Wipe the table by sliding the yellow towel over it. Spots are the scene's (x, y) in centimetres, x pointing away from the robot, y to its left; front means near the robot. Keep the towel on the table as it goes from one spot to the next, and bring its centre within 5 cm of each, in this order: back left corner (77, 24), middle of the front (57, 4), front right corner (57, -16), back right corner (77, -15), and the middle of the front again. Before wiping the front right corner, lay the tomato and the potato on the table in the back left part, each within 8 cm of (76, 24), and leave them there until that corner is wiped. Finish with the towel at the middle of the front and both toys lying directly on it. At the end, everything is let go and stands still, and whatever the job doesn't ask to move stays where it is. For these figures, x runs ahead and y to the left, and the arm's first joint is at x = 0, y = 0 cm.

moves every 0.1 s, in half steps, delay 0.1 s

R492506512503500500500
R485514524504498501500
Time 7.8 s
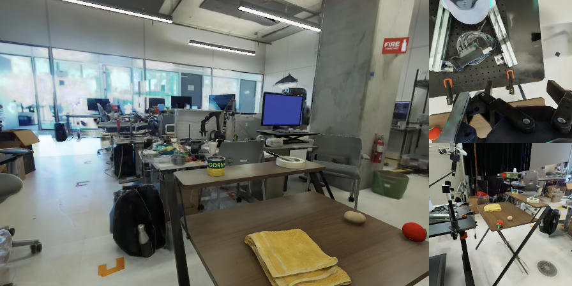C510 R604500294496596474408486464089e669401216

R468528552510496501500
R454542574514494499500
R438558599518492497500
R426566619520488496500
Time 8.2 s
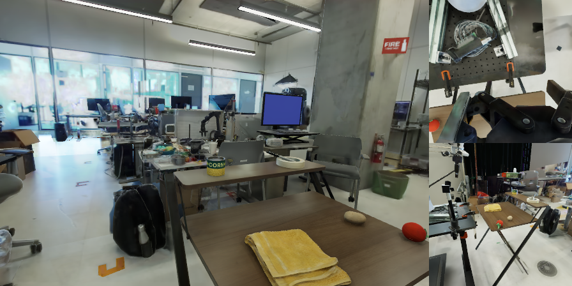C510 R599505302495598481408488463089e665398222

R417570632520488496500
R414574639520488496500
R415574638518488497500
R418574638518490497500
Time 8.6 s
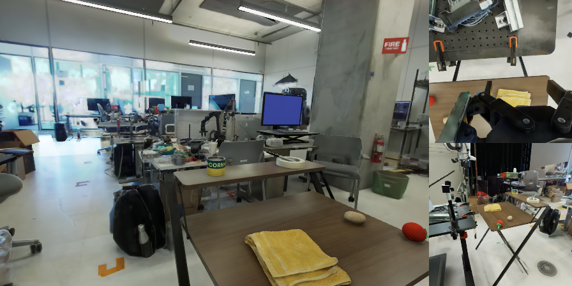C510 R588515319496600493410493456089e654393239

R427564624517492496500
R433556611515494497500
R446542590513496498500
R454530574511498499500
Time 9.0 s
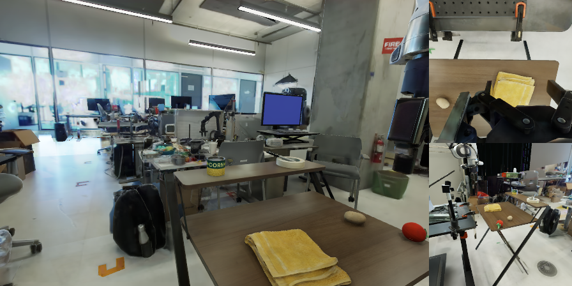C510 R579524334497600500412498452089e644393255

R467518556508500499500
R476510543507500501500
R484502531
R490498523
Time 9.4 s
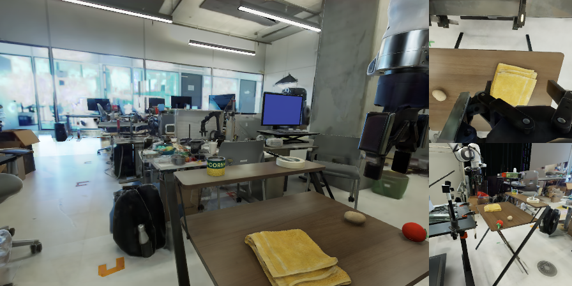C510 R575527339497600503413499451089e640394262

R494496519
R496496517
R496496517
R497496513
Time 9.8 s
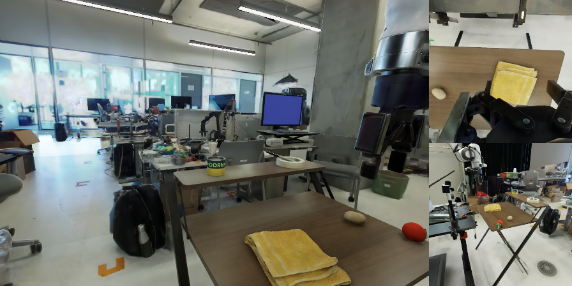C510 R575527340497600504413499451089e639394263

R498498509
R497500503
hold
hold
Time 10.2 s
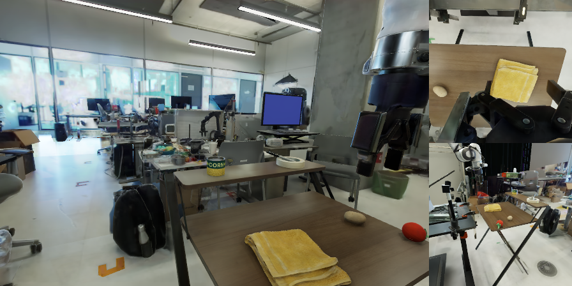C510 R574527341497600505413500451089e639394264

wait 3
R493512508498500499493
R487522515498498499493
R471550533498498499478
R457574550497496497484
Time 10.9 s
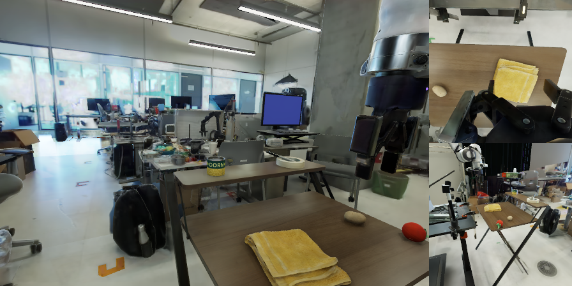C510 R573528343498600505413500451080e637396268

R442602567494496498464
R432620579494494498474
R427630587494494498460
R427632590494494498464
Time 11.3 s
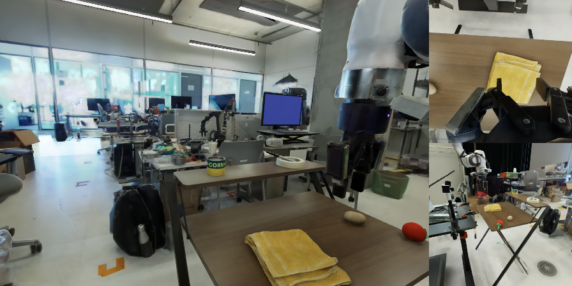C510 R565542351498600503414500448051e629404282

R432620584494496498460
R436604577495496496469
R446582562498496496471
R454564550498494496480
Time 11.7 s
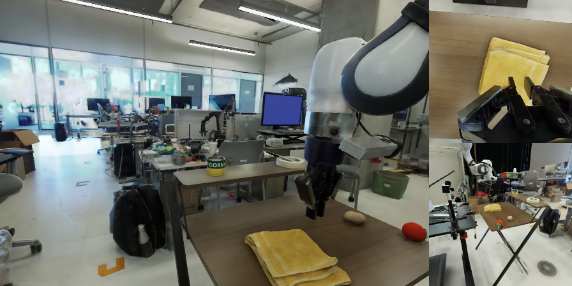C510 R557559362498600500415499447013e621416297

R470542535498496496487
R479526524500496494500
R493512515500496494500
R499502507500496494500
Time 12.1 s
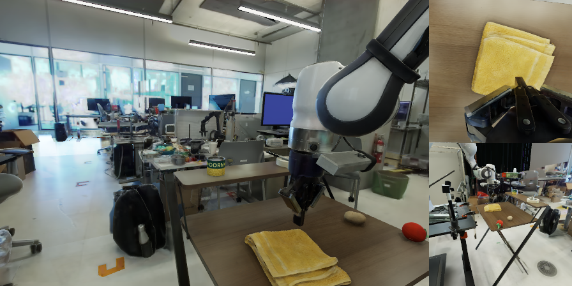C510 R552565367497600500415498447000e618423302

R502498501500496494500
R504496498498496493500
R505496497498494493500
R505498497498494493500
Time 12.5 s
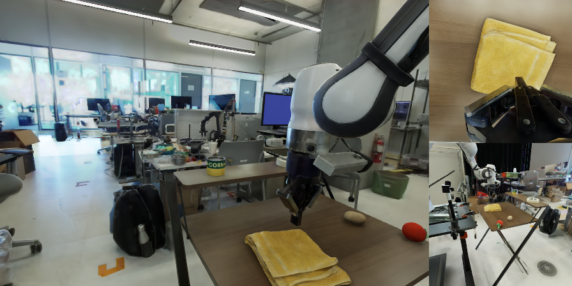C510 R552565367498600500415498447000e617424303

R504498498500496494500
R503498497
hold
hold
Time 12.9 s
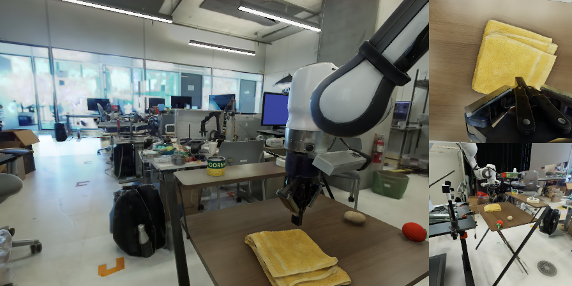C510 R552565367500600500416500446000e616424302

hold
hold
hold
hold
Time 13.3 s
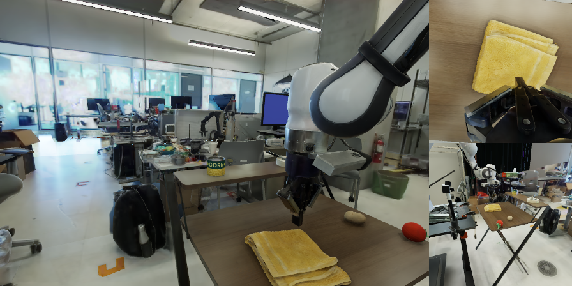C510 R553565367501600500416501445000e615425302

hold
R497522500
R496546502
R493580505
R489608509
R485608514
R485598514
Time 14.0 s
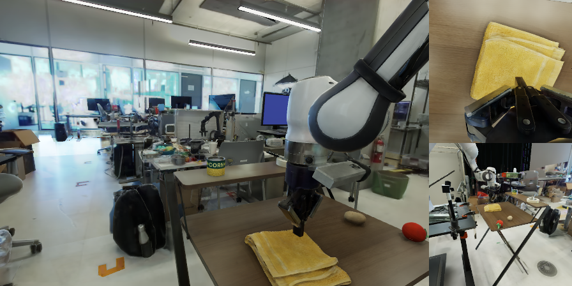C510 R554575366502600498416500446000e613430305

R485576514
R487558512505498504500
R487536512505498504500
R488524511505498504500
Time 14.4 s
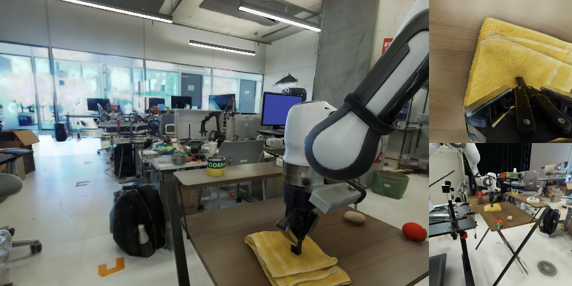C510 R553583366502600498416500446000e611436308

R491522508505500504500
R491522508
R477524517506500505500
R466526527506500505500
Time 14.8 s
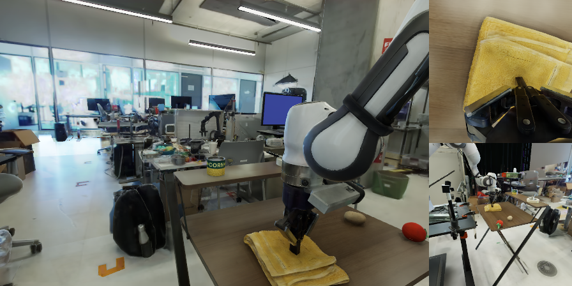C510 R552584367501600498416500446000e610437308

R445526542509500505500
R429526555509500505500
R413524567509500508500
R405524573509502508500
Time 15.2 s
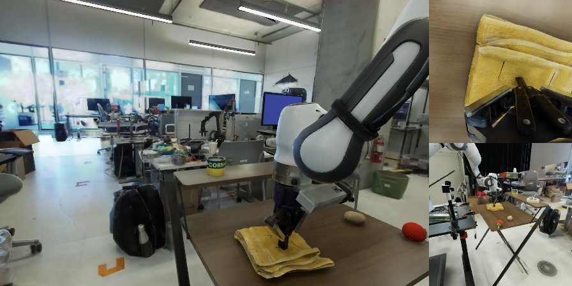C510 R544584374497600503417499445000e608442309

R402522577509502508500
R401522578508502507500
R402522577506504505500
R405522576506504505500
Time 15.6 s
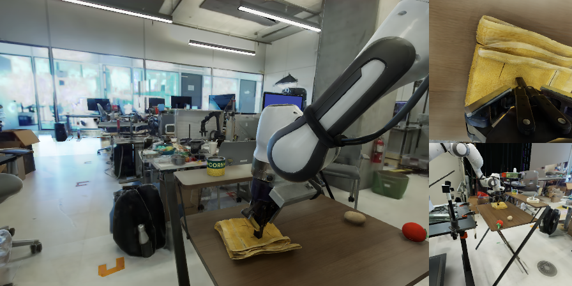C510 R530584384493599508417499444000e603453310

R415520567505504507500
R428520559505504507500
R446518544502504504500
R463518531
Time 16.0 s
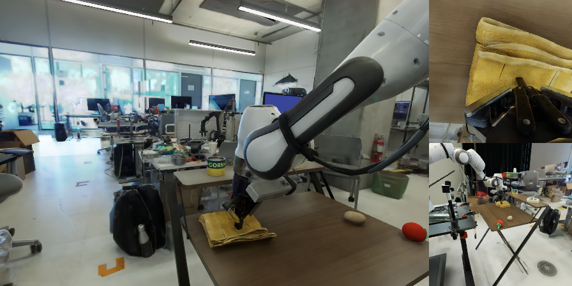C510 R519584393490599513417499444000e600464310

R479518519
R489518509
R497518503
R501516498
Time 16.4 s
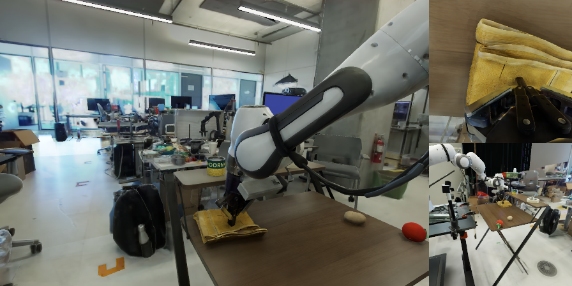C510 R516584396489599514417499444000e599470310

R504516498
R505516497
R505516497
R507516495
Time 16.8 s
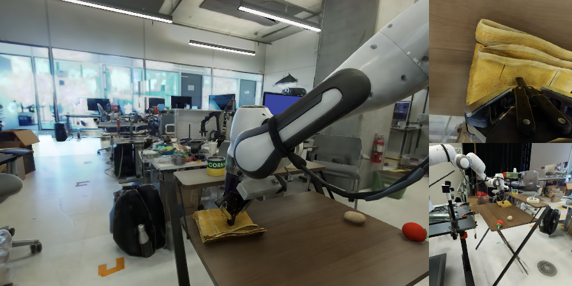C510 R515584396489598514417499444000e599471310

R507516495
R505516494
R505516494
R505516494
R508516494
R507516492
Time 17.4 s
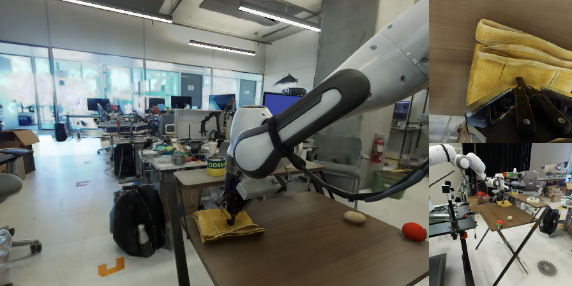C510 R515584396489599513417499444000e599471310

R507516492
R507516492
R519502487
R533490483
R558490473494502498500
R584490461493502496500
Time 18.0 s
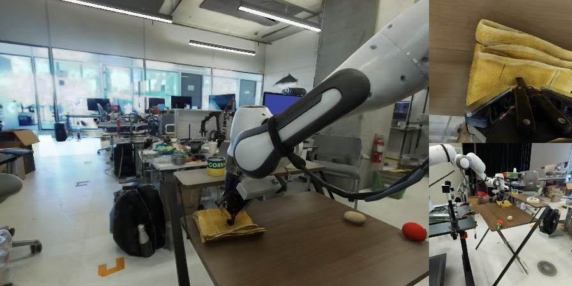C510 R516584396489598514417498444000e599469310

R613490449490502494500
R632490439490502494500
R644488432488502492500
R649488425488502492500
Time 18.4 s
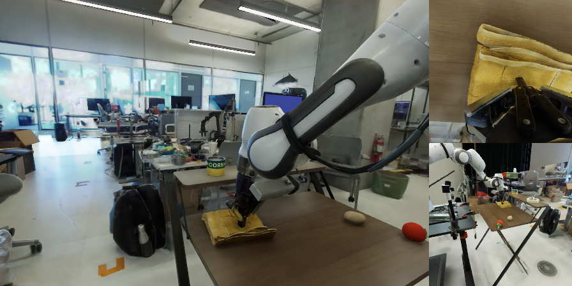C510 R527584393491599512417499445000e603459311

R650488418488500492500
R647488416488500492500
R646486414488500492500
R643486415490500494500
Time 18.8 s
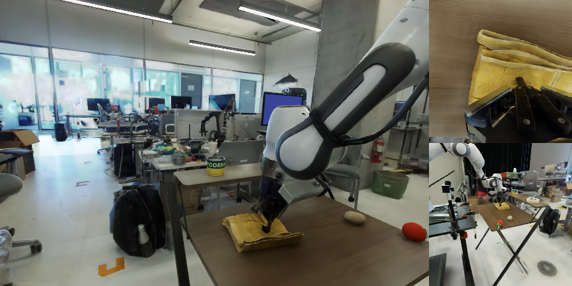C510 R545584387494599508416499445000e609448312

R641486416490500494500
R639486416491500495500
R637486418491500495500
R636486417491500495500
